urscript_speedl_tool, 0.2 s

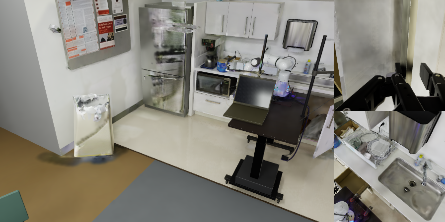R 977 1464 3046, 39 65 65, -34 76 -55, 32. Camera 1180, 0 46 89, 100 0 0

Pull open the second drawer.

speedl(in_tool([0.004, -0.108, -0.152, 0.00, 0.00, 0.00]), a=5)
rq_move(163)
